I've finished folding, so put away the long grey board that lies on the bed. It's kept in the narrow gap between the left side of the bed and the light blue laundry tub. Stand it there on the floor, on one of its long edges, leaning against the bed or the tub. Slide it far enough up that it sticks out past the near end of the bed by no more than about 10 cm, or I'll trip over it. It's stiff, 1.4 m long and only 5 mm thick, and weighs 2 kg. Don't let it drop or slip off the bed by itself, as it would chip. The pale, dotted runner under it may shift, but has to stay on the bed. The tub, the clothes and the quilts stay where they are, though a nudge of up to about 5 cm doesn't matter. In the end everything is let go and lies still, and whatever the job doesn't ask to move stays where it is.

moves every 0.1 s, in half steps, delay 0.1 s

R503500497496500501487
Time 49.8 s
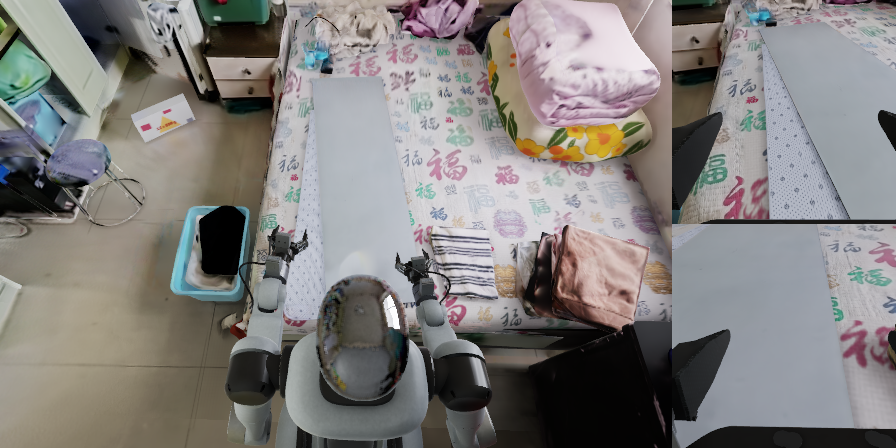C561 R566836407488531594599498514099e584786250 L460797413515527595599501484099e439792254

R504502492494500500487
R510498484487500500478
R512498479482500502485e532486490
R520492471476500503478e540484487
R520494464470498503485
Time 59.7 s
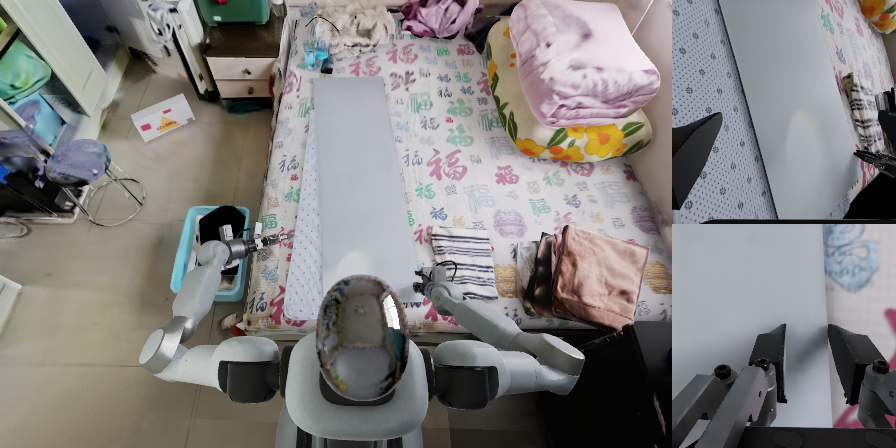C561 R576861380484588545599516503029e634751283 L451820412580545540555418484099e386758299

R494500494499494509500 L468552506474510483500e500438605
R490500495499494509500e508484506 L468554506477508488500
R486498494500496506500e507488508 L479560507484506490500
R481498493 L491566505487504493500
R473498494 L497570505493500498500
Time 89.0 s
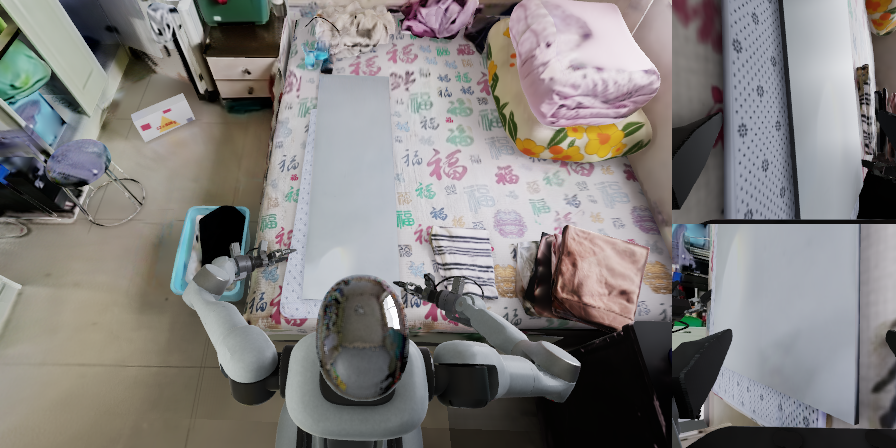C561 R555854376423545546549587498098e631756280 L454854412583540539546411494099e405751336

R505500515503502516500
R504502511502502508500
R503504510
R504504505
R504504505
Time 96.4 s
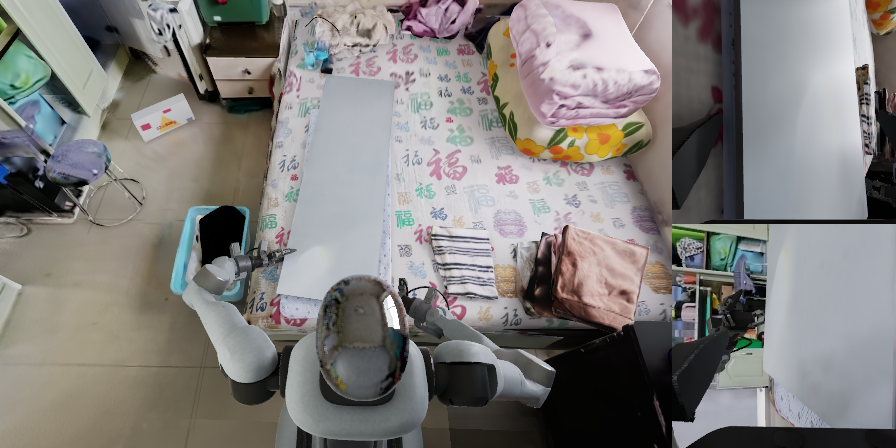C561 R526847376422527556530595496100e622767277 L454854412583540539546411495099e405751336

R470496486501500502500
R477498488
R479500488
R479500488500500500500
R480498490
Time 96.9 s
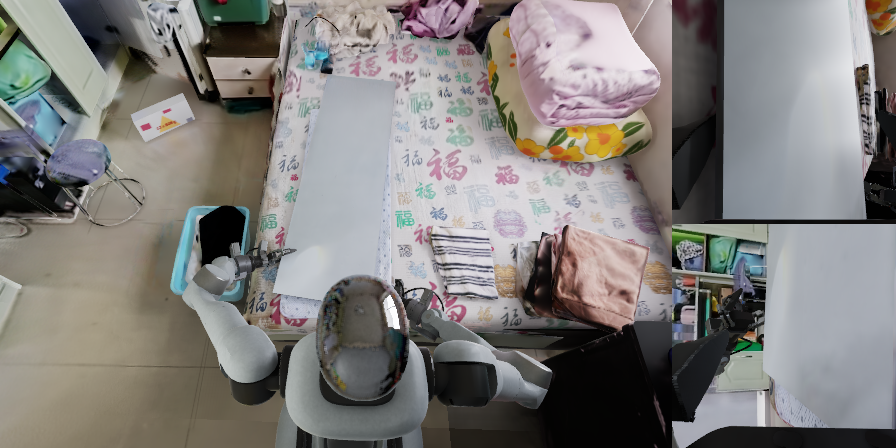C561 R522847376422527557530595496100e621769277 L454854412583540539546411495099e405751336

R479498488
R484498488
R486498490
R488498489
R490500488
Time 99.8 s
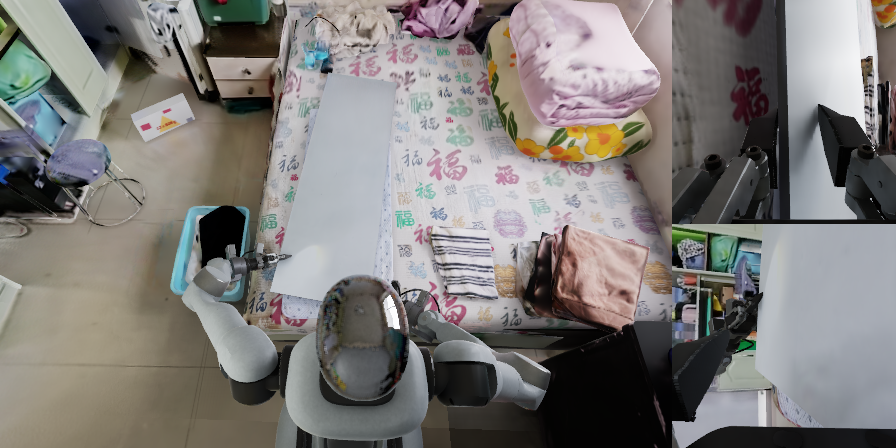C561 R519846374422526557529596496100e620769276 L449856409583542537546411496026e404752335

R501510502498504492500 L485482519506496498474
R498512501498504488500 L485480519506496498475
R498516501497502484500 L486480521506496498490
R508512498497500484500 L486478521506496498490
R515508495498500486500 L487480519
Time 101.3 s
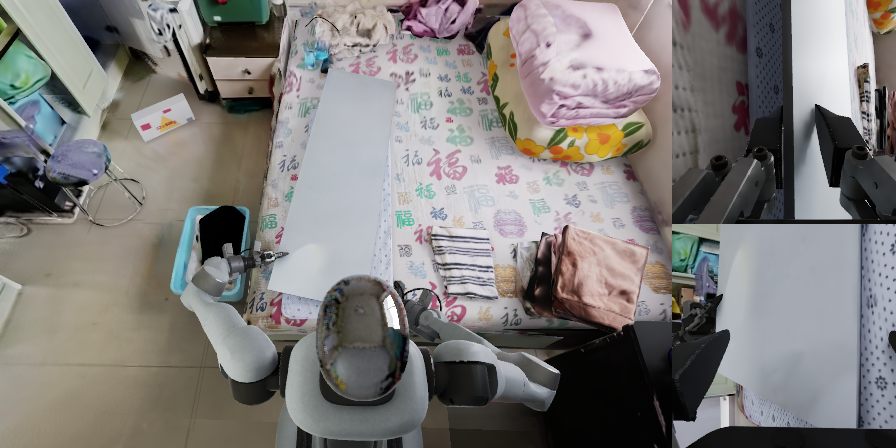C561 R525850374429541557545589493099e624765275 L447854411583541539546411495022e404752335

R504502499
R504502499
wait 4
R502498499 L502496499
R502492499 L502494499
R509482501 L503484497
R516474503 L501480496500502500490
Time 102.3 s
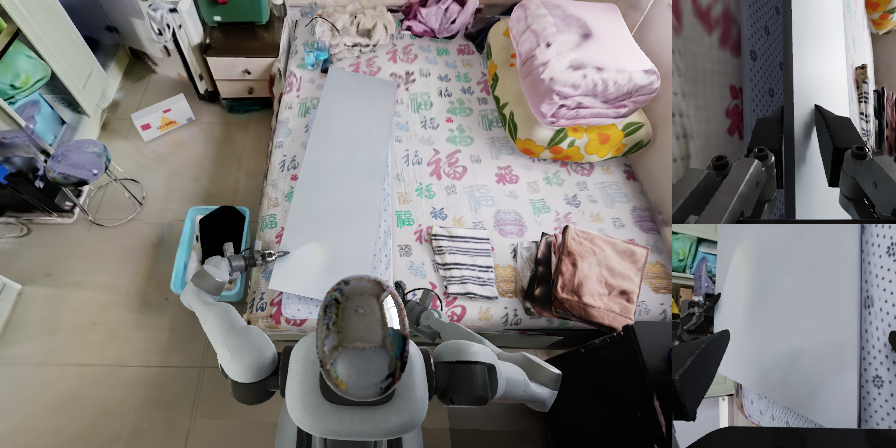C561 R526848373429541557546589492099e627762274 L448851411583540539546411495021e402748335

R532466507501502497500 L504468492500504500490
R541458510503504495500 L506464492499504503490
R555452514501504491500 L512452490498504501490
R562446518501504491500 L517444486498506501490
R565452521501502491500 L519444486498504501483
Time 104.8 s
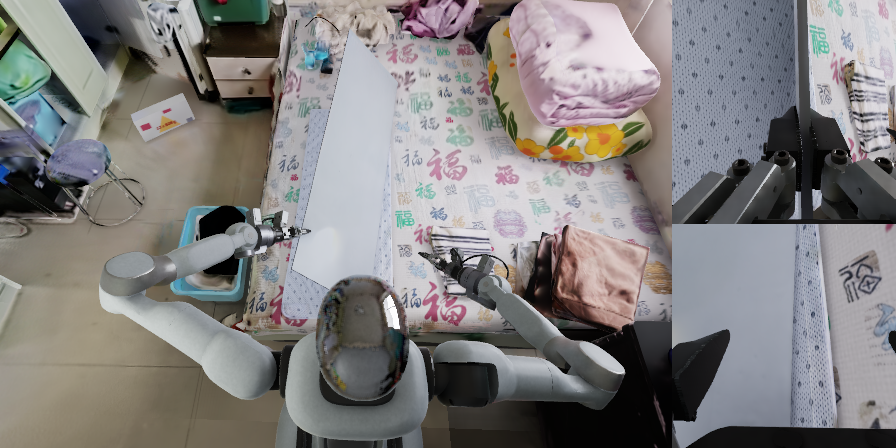C561 R577825393443554562563577490099e643735274 L477797407561567543577437489007e379699321

R510502505 L544472480505502515493
R510502505 L546474481505498522495
R507502502 L545474482505502515493e511492515
R504502501 L545476482506502513493e515492520
L545480482507498521495
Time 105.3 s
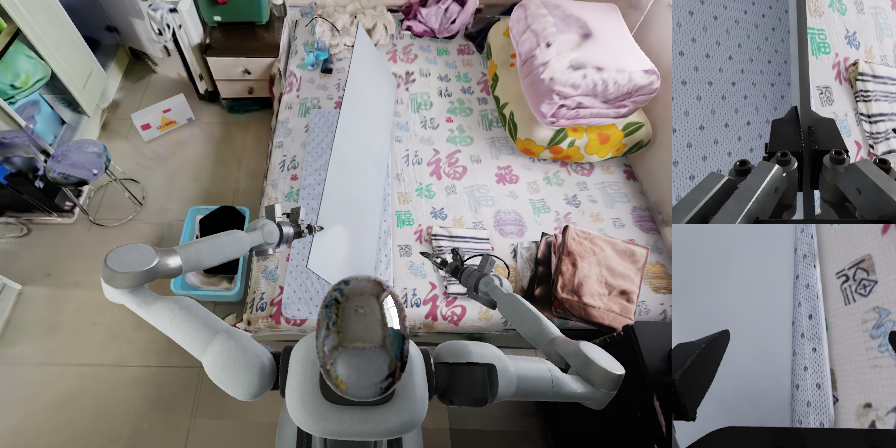C561 R579825394444555562563577490099e643735275 L489789405550573547585449488007e384693327

L543482482505502515494
L546482481505502515494
L546486481507498521495
L546484481507502515494
L543490482505502515494
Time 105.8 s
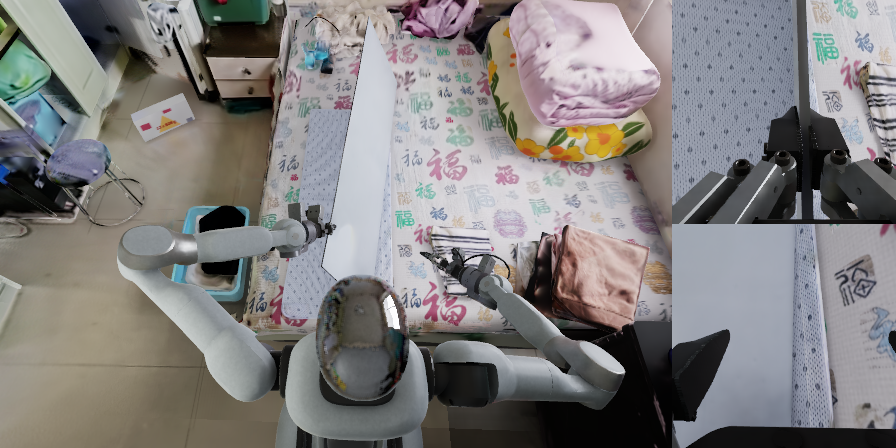C561 R579825394444555562563577490099e643735275 L501783403541575552591460486006e393688336

L548492481505500522495
L546492481505504517494
L539498484504502518494e552500540
L543498482504500520495e565502547
L543498482505502515494
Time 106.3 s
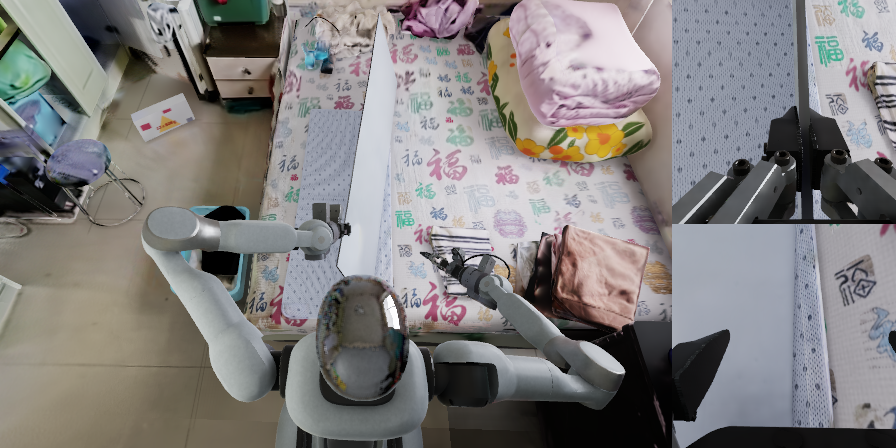C561 R579825394444555562563577490099e643735275 L513779401529577556596475485006e406684346

L527506485502500514495
L525506486500500515495
L525506486502500514495e542512527
L513510488501500510495e522522518
L507510489500500508495
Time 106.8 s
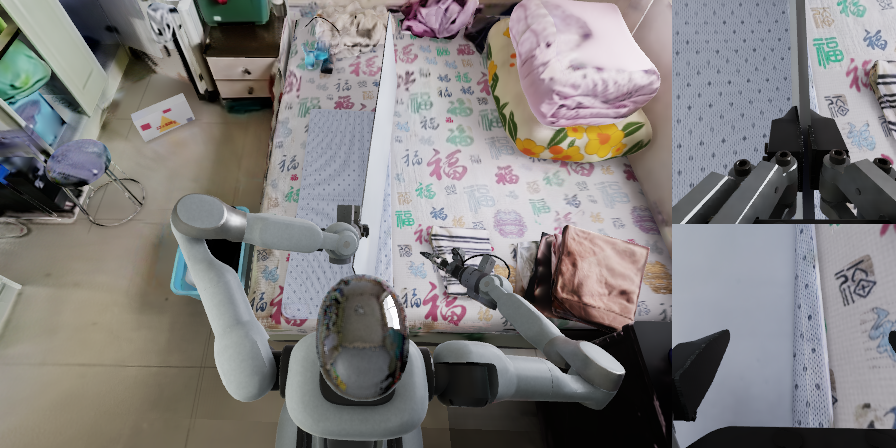C561 R579825394444555562563577490099e643735275 L521777399522578559597483485006e419682353

L505510490499500509495
L507512489499500509495
L505512490500500508495e514520512
L501512491500500506495e506526511
L500512492500500506495
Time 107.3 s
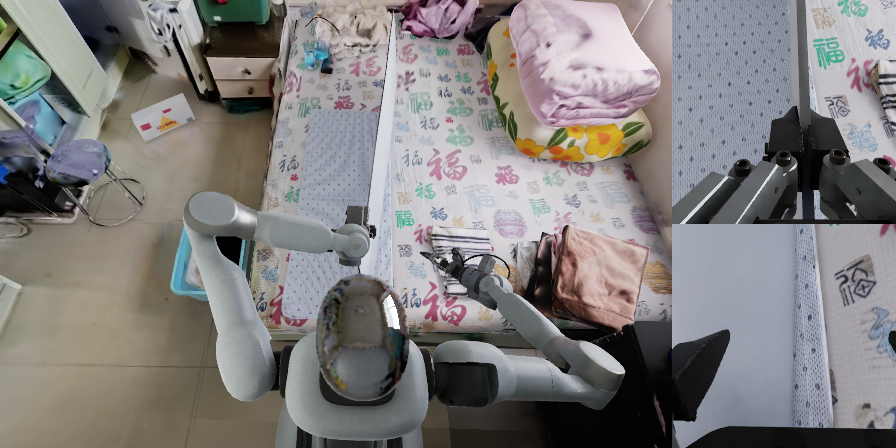C561 R579825394444555562563577490099e643735275 L524776399519578560598487485006e424684356

L501512491500502506495
L498512492500502506495
L493512492
L491514492e497516503
L491514492e495516504
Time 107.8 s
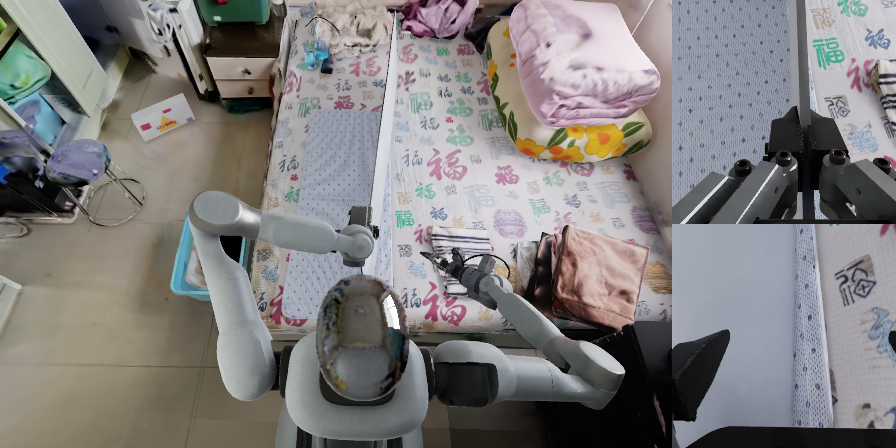C561 R579825394444555562563577490099e643735275 L526776399518578560598489485006e426685357

L489514493
L489512493
L489512493
L489514493
L489514493
L489514493
L489514493
L489512493
L489512493
L489514493497500503514
L489514493497500503509
L490512495499500503507
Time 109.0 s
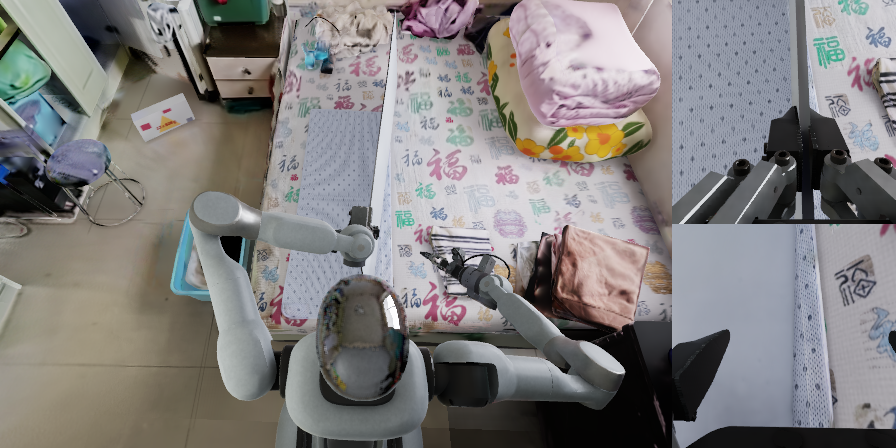C561 R579825394444555562563577490099e643735275 L525777398518579559598490485014e425686357

L493510498
L496508499
L500500500
L500500500
hold
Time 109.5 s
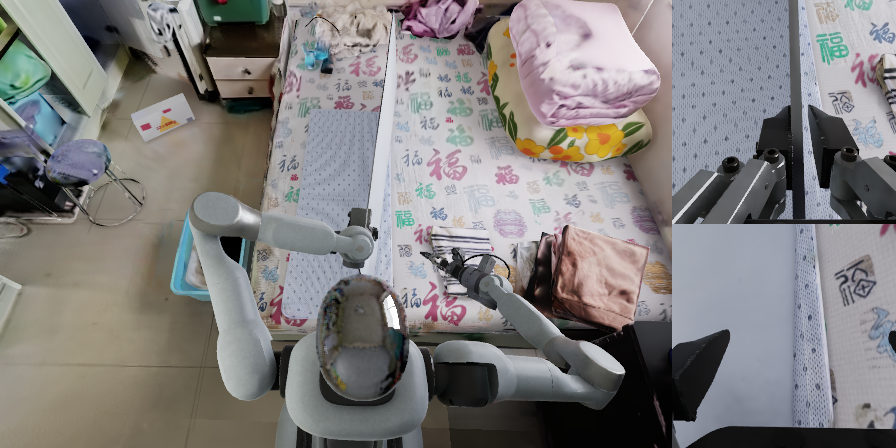C561 R579825394444555562563577490099e643735275 L525778398517579559598490485014e425687357

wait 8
L501500504
L500500508
L503500516
L505500523
L506500534e499522504
L509500541e500526506
L509498549497500499500
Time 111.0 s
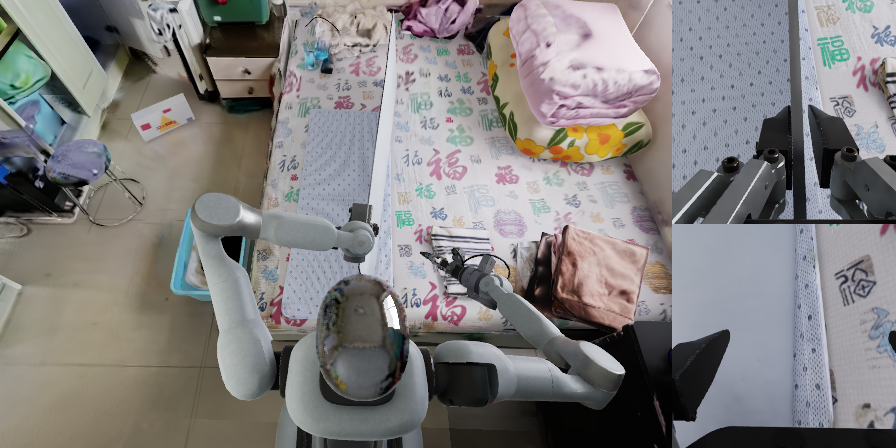C561 R579825394444555562563577490099e643735275 L526779404517579558598491484014e426690358

L509496554
L509494556
L511496553
L511496553e511522509
L511498553e513526508
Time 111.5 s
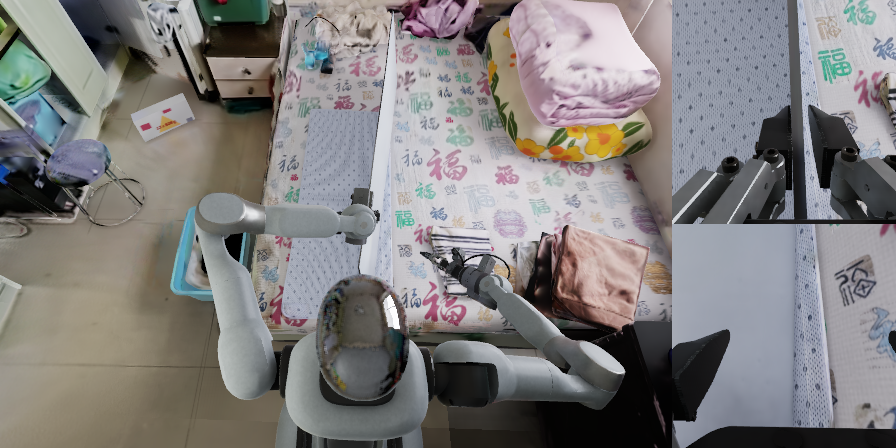C561 R579825394444555562563577490099e643735275 L527779417517580558598490484014e428692359

L512498553498498501500
L512496553
L511494555
L509498554e515520508
L509498554e517524507
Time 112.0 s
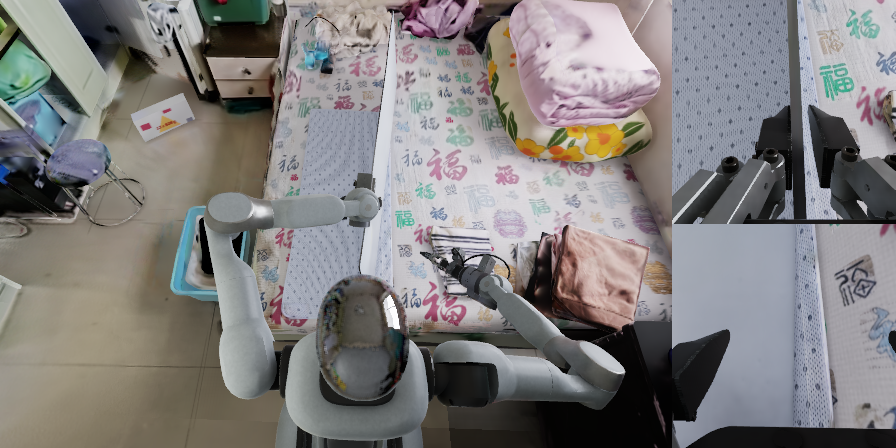C561 R579825394444555562563577490099e643735275 L530779429516580557598491485015e432696361

L512498553497500499500
L511496553
L509494556
L509498554
L509498554
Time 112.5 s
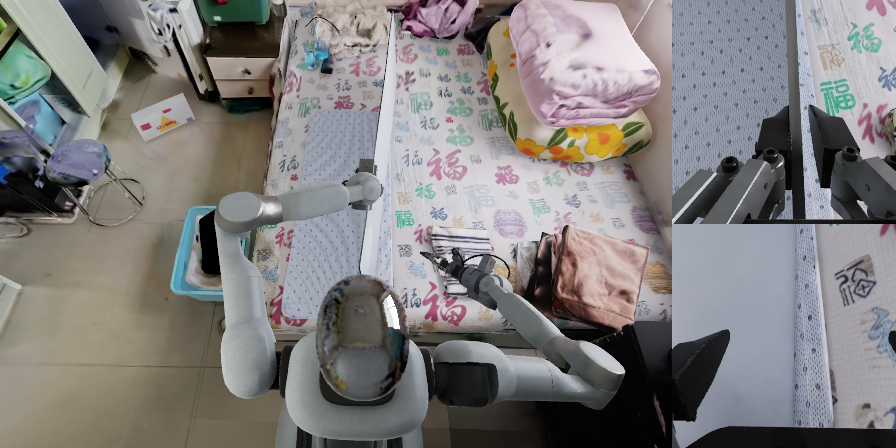C561 R579825394444555562564577490099e643735275 L532779440517581556598490484015e437699363

L509498554e530520507
L507498555498498501500e532520507
L511498553
L510494551
L504496534
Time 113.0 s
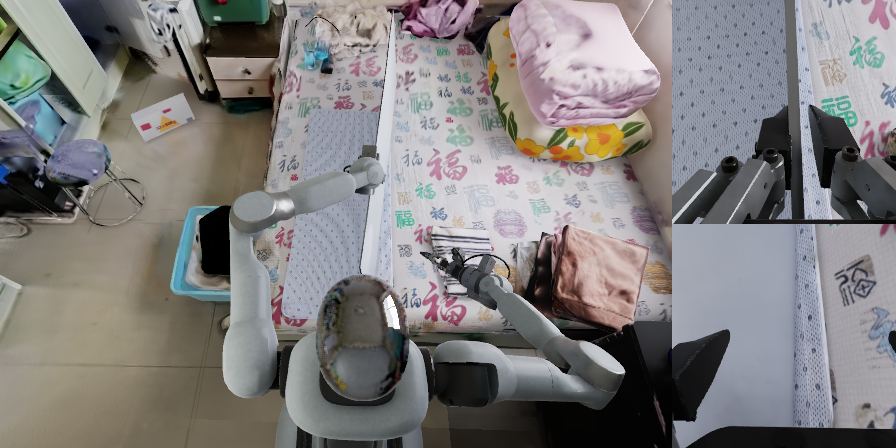C561 R579825394444555562564577490099e643735275 L534779452516582555598491485015e444702364

L503496529
L506498525
L508498525
L502498518
L502498514
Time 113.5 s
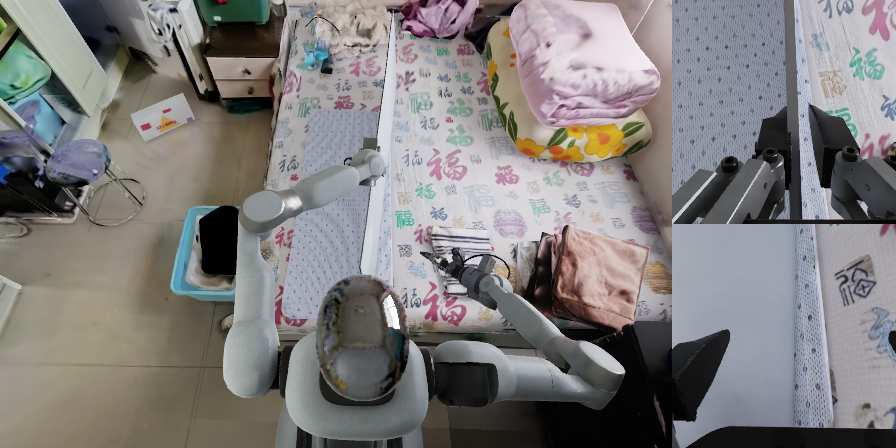C561 R579825394444555562564577490099e643735275 L535779458516582555598490485015e449703365

L505500515
L507500515
L504500511
L501498510498502501500
L503498510
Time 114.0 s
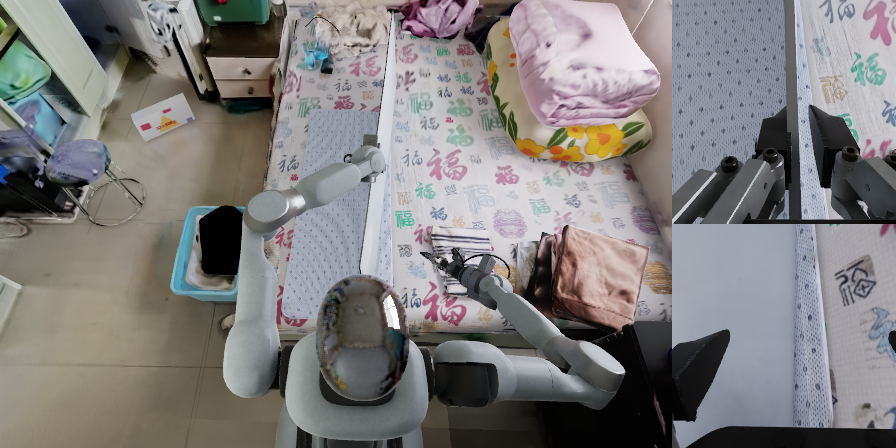C561 R579825394444555562564577490099e643735275 L535779461516582555598490485015e451703365

L504498507
L503498503
hold
hold
hold
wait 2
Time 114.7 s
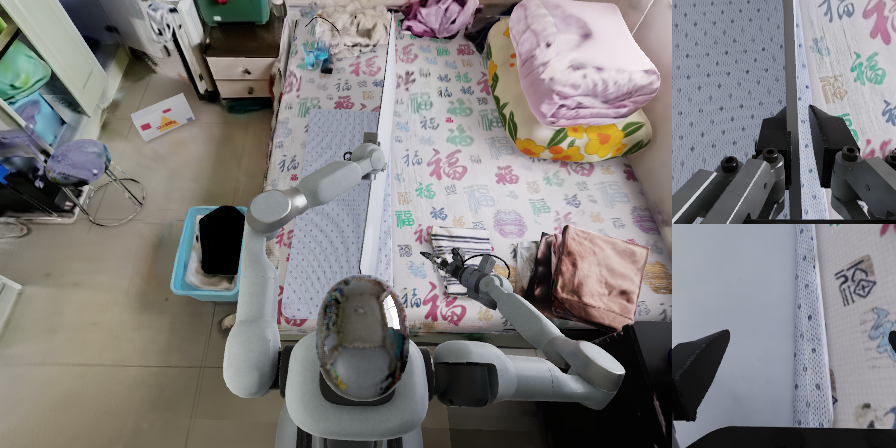C561 R579825394444555562564577490099e643735275 L535779462517582554598490485015e453703365

L500500500500500500485
L500500500500500500485
L502500499500500500492
L496500501501498502494
L496500501500498500494
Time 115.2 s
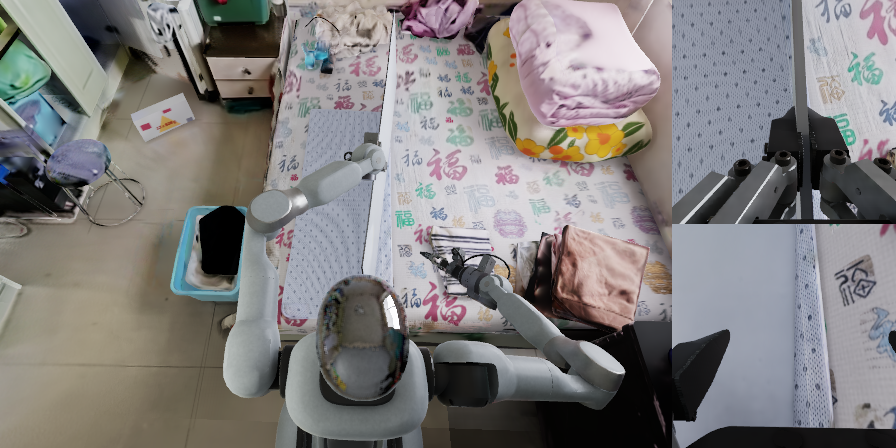C561 R579825394444555562564577490099e643735275 L536779462517582555598490484006e453703365

L494500502500498500494
L494500502
L494500502
L496502501
L496500501
L496500501
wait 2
L498498501
L498496501
L498492501
L497488499
L494482494
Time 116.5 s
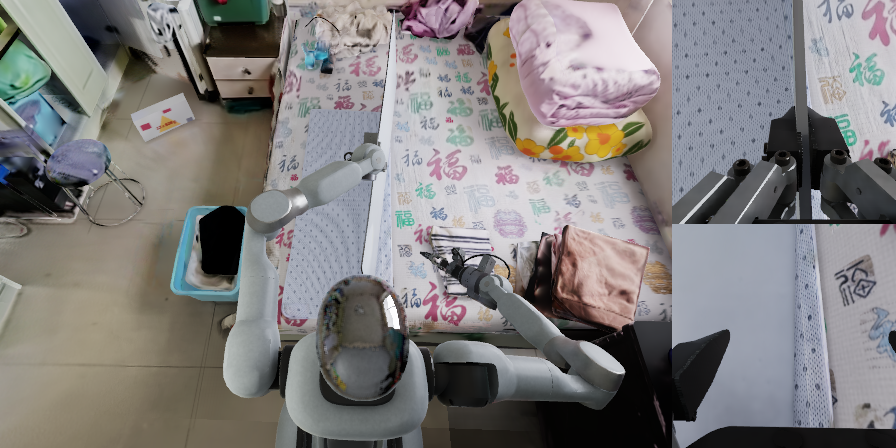C561 R579825394444555562564577490099e643735275 L535779461516582555598490485007e452703365

L489478491500504500494
L481474487
L478472484502504499494
L469470476502504499494
L464468472504506499494
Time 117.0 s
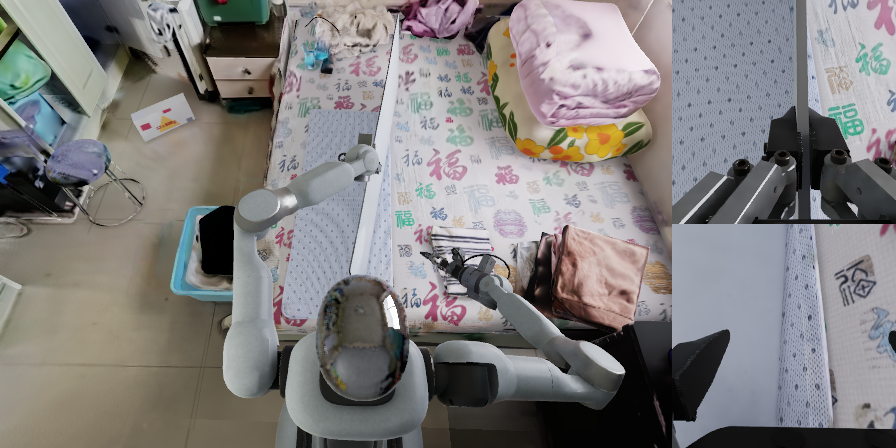C561 R579825394444555562564577490099e643735275 L529777456517583553598492483006e443700364

L454470468504506499494e429462482
L451474465504508499494e428460479
L474474479503506497494
L476476478505504496494
L468474470505506496494
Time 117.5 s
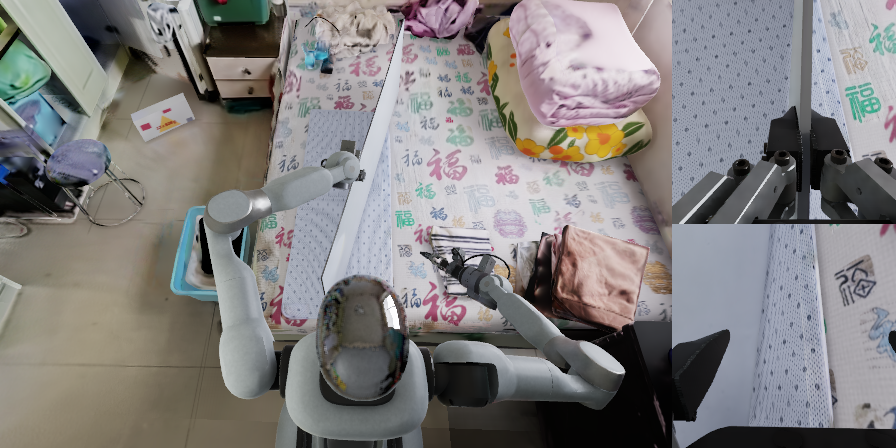C561 R579825394444555562564577490099e643735275 L517776448518583552597493479006e428695360

L472474477503506497494
L472474477504506499494e459468477
L466476471504506499494e453464471
L473476479503504497494
L471476480505504496494
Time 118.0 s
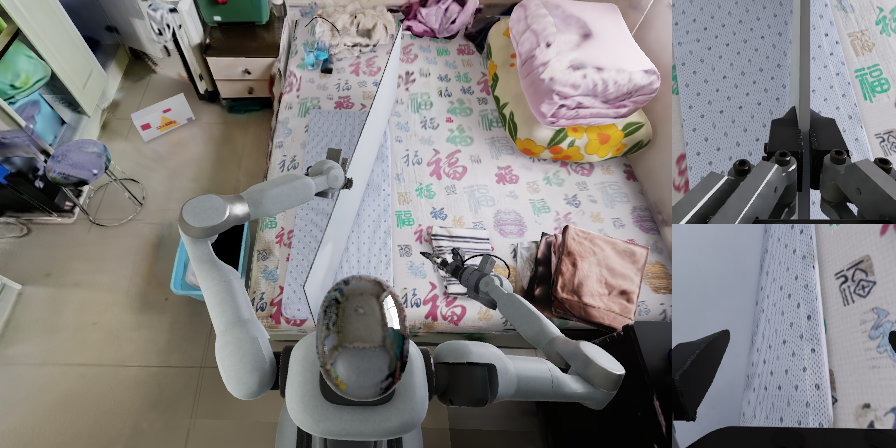C561 R579825394444555562564577490099e643735275 L505776440519584551597494475006e416690354

L465476469505508496494
L473474479503506497494e464472472
L474474479503506497494e468468470
L468474470505506496494
L474476479505504496495
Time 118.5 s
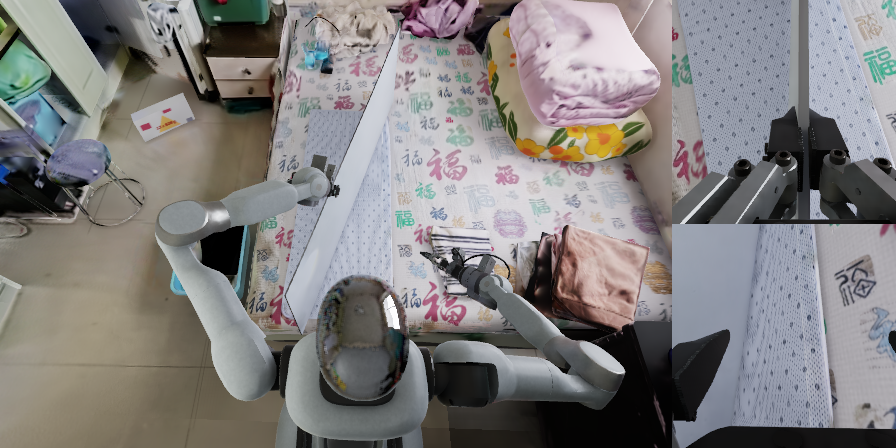C561 R579825394444555562564577490099e643735275 L494775432521584551595494471006e406687347

L474476479504504499495
L466474471503506497495
L471476480505504496495e468474464
L473478479505504496495e472472463
L466474473506508498495
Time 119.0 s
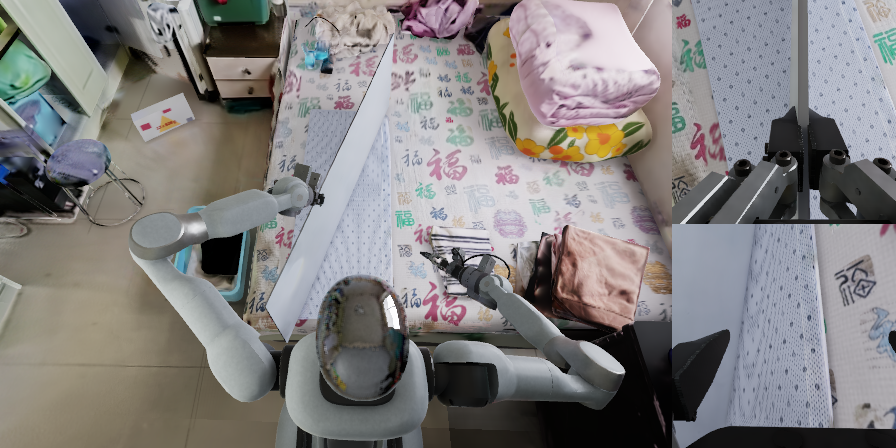C561 R579825394444555562564577490099e643735275 L482775423522584550594495467005e394685336

L473474481503506497495
L473478481503504497495
L466476473505506496495
L473478479505504496495e474480458
L475476481506504498495e479474459
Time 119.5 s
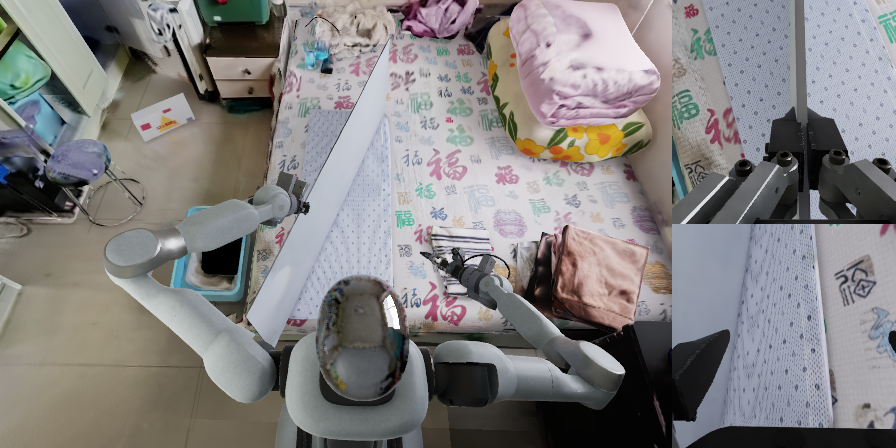C561 R579825394444555562564577490099e643735275 L472775416523584550593496465005e386685327

L466474473506506498495
L473476481503504497495
L473476481503504497495
L467474475505508496495e471494440
L473478481505504496495e481484452
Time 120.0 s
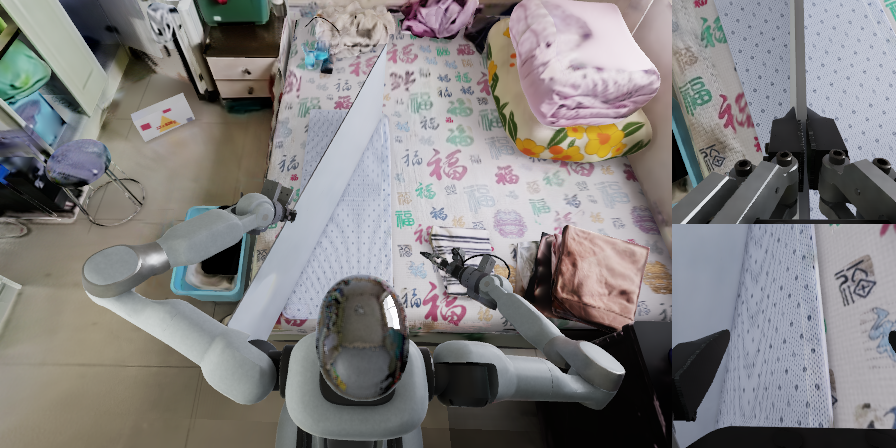C561 R579825394444555562564577490099e643735275 L460774408524584549592496461005e379684315

L475478481506504498495
L469476474505506496495
L476478483505504496495
L484480488505504496495e490492461
L483482486506506498495e492488461
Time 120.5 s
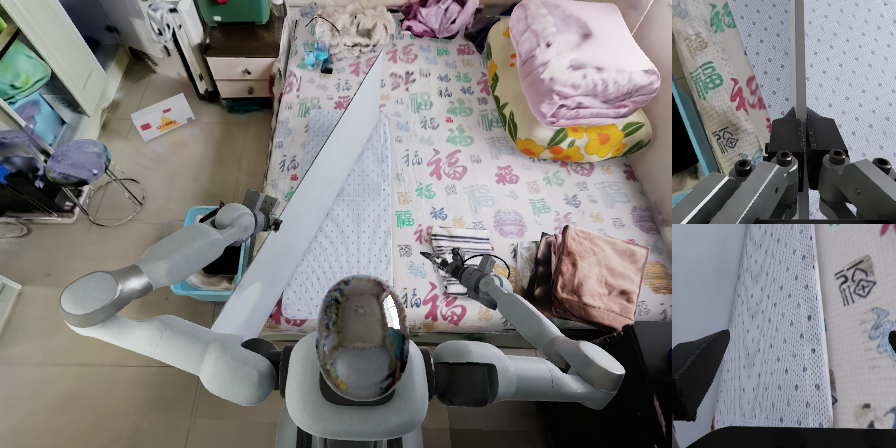C561 R579825394444555562564577490099e643735275 L451774401525584549591497459005e373687302

L484482490505504496495
L489486493503504497495
L490490495e497492478
L492492494e500482481
L497490499
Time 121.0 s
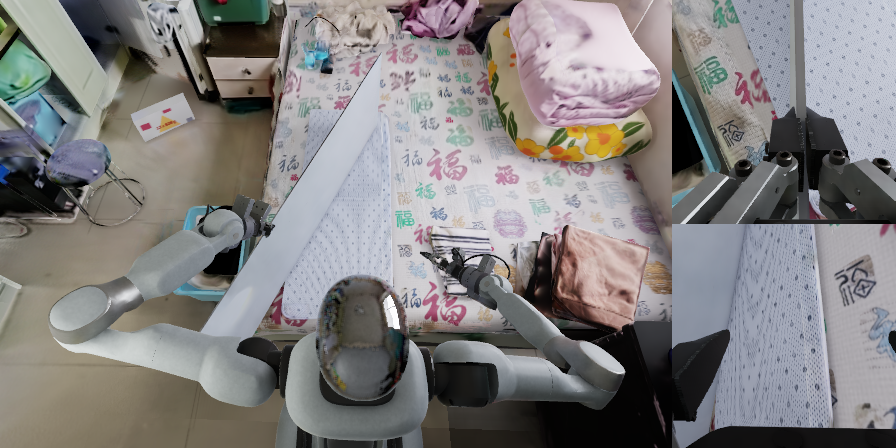C561 R579825394444555562564577490099e643735275 L446774398526583549590497458005e371686295

L500494500
L497498499
L497500497e508468493
L499502498e516450503
L499506498
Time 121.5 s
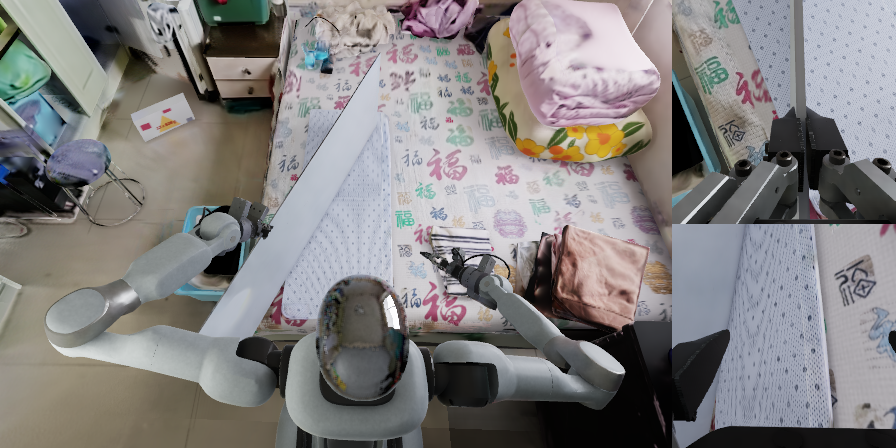C561 R579825394444555562564577490099e643735275 L445775397527582550590497457005e372683294

L499508498
L501508497e518462509
L501508497e518462509
L499508496
L499508496
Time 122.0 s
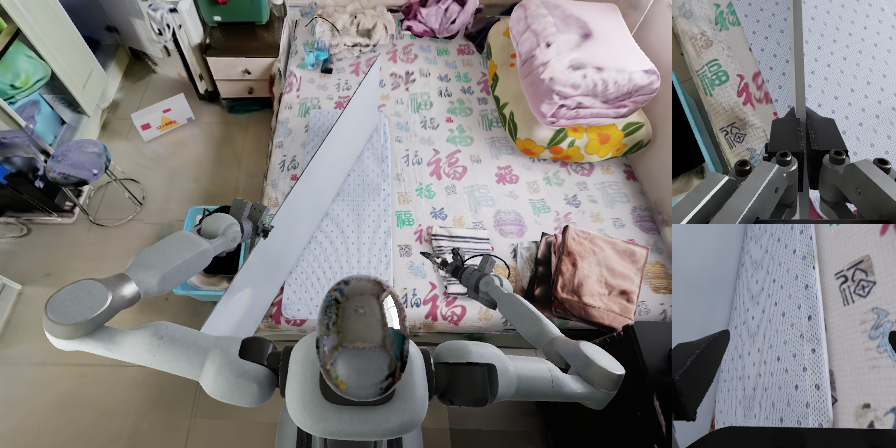C561 R579825394444555562564577490099e643735275 L445775398527582550590497457005e375676295

L499506496
L499506496
L499508496
L499508496
L499506496
L499506496
L499508496
L499508496
L499506496
L499506496
L499508496500502500514
L499508496500502500509
L503506495497502499507
L510498497
L506498498
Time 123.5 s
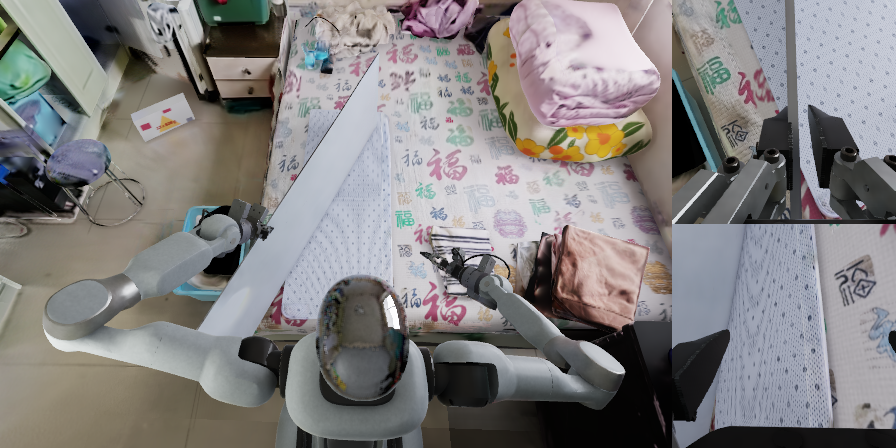C561 R579825394444555562564577490099e643735275 L445776397527582550590497456014e375676296

hold
L506502505
L507504510
L513506521e527462538
L516508531e535456550
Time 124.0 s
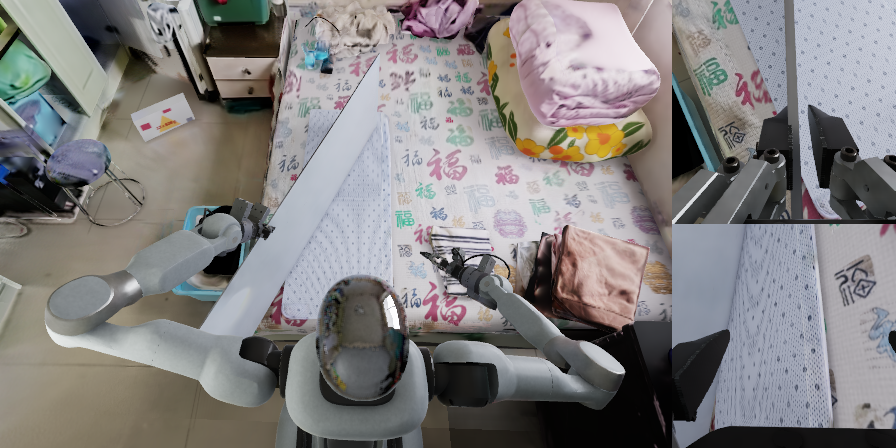C561 R579825394444555562564577490099e643735275 L447776399527582550590497456014e377674300

L520512542
L524514549
L531508559501500502500
L533508565
L524504549
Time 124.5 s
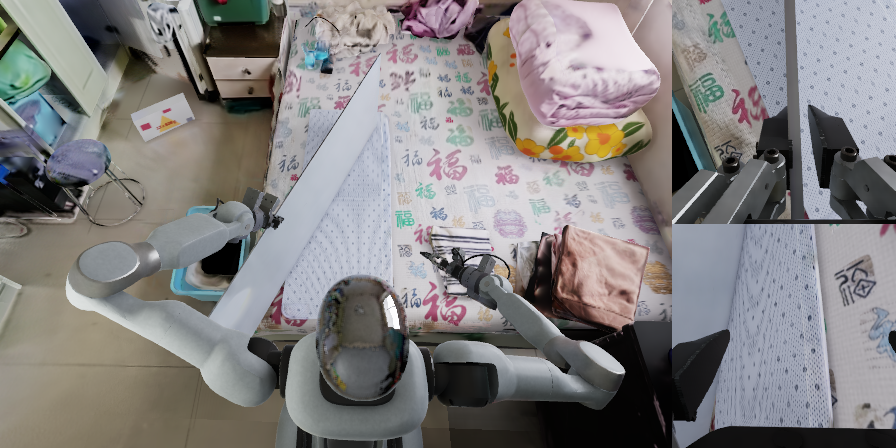C561 R579825394444555562564577490099e643735275 L454779411527583550590498456014e387668315

L521502548
L531502557499500503500
L528498550
L524498551
L526502557
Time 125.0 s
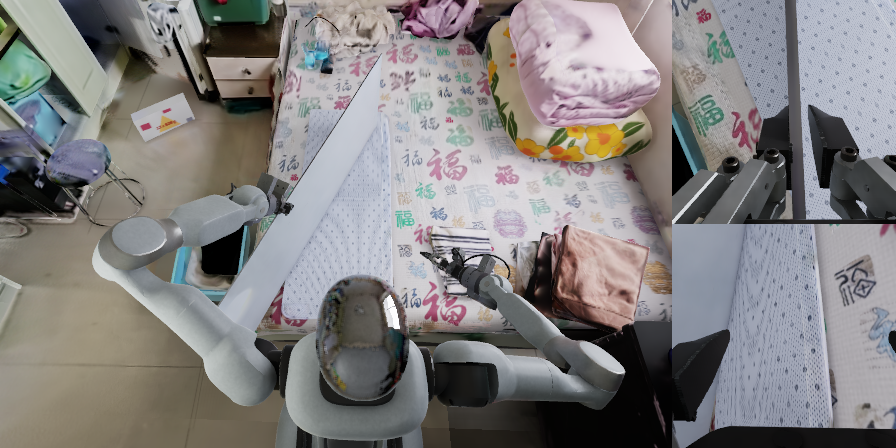C561 R579825394444555562564577490099e643735275 L461780424526583549590499456014e397667329

L526498549
L524498551501498502500
L529502558
L526498549
L524498551
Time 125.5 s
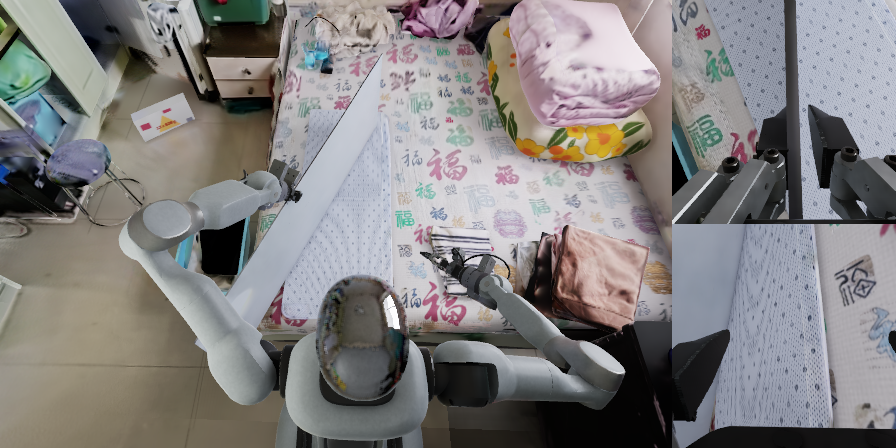C561 R579825394444555562564577490099e643735275 L467780435524584549590500456014e406668338

L528500556499500503500
L528498548
L520496544
L515500539
L517500534e538500522
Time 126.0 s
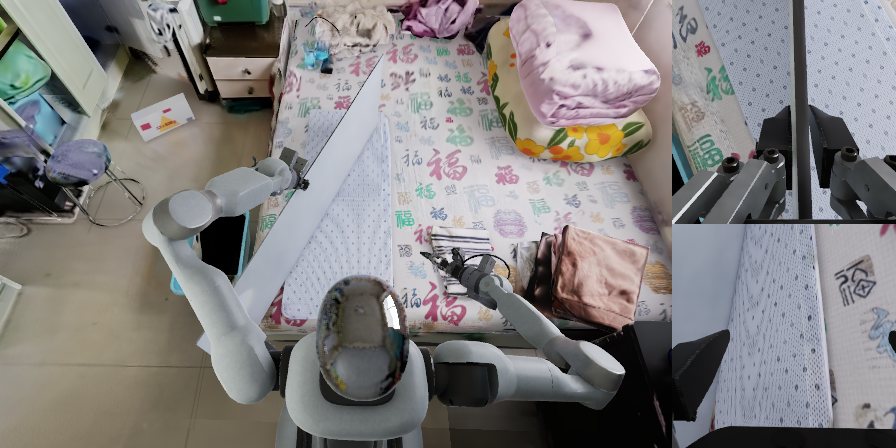C561 R579825394444555562564577490099e643735275 L473781446524584548590500456014e414670345

L512498526e534494514
L509498520
L504498520
L507500517
L509500514
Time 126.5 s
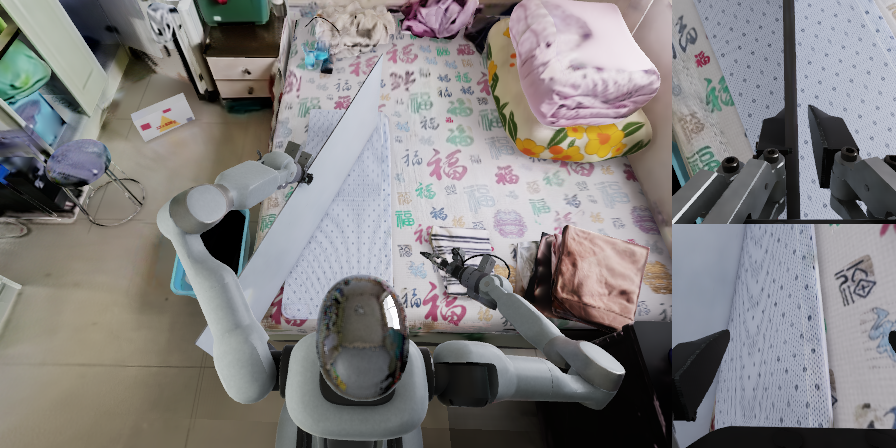C561 R579825394444555562564577490099e643735275 L475780451523584549590501456014e420670348

L510500512
L508500512e526494509
L510500512e528492508
L505498509
L498496507
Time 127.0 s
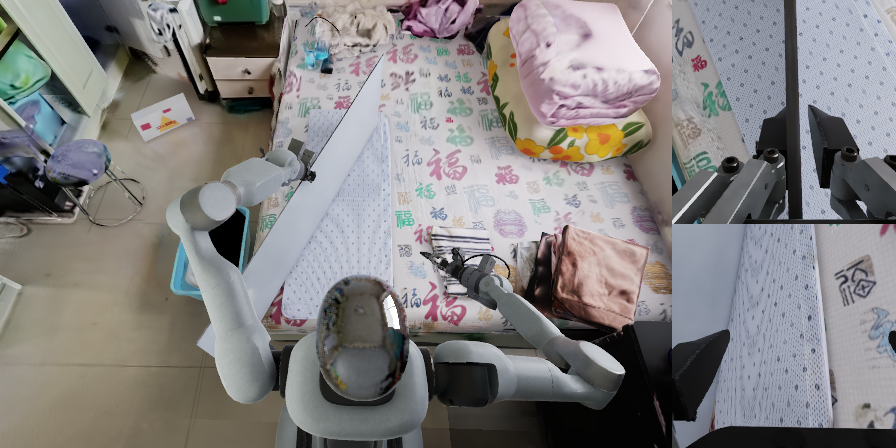C561 R579825394444555562564577490099e643735275 L478781453524584549590500456014e424670350

hold
hold
hold
L500500500501500502486
L500500500501500502486
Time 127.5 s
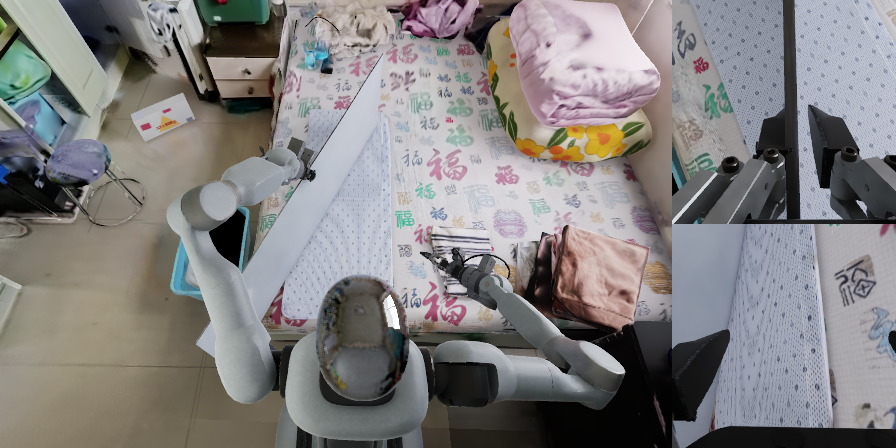C561 R579825394444555562564577490099e643735275 L477780454523584549590501456009e425670350

L502500499500500500492
L502500499500500500495
L502500499500500500495
L502500499500500500495
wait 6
L500498500
L500496500
L500496500
L500494500
L500492500
L500490500e510488497
L500488500e511486496
L501486502
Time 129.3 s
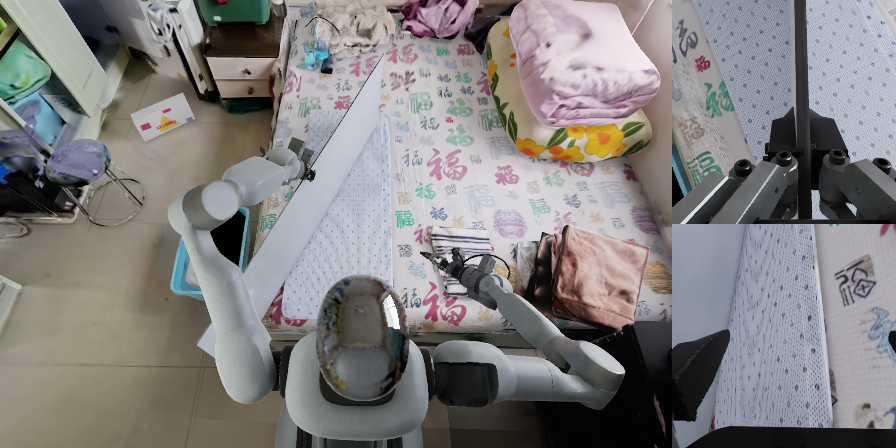C561 R579825394444555562564577490099e643735275 L477780453523584549590501456005e426669350

L501484502
L501482504
L500480506
L500478508
L499474509
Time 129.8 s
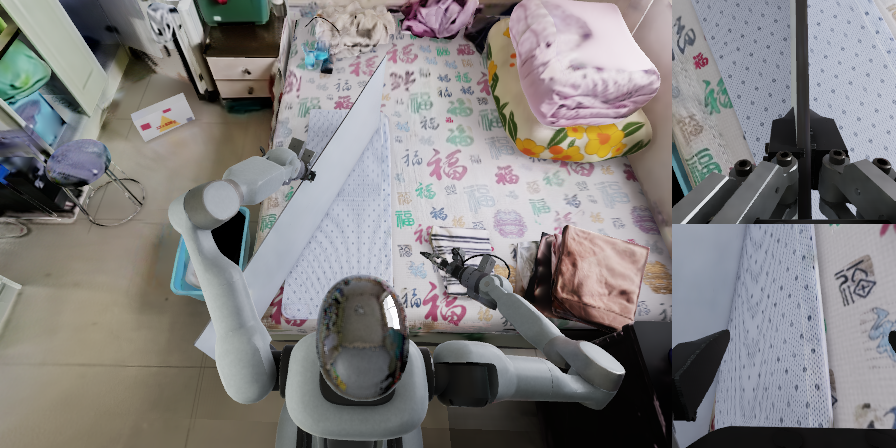C561 R579825394444555562564577490099e643735275 L477780452523585547590501456005e426668350

L499470511
L500466513
L501464516
L502458518
L502454520506500498495
